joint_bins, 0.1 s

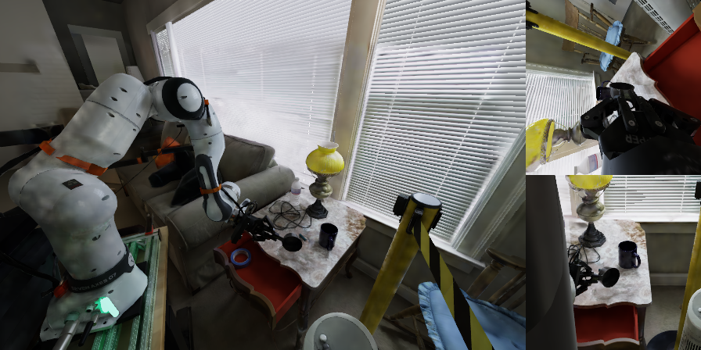R joints 39 47 -11 -126 -112 127 72, 544 84 128, 74 -50 -44, -48 6 -87, 20. Camera 254 -460 744, 35 82 -45, 92 -39 0

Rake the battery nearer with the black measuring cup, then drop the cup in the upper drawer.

128 127 128 127 134 130 110 0
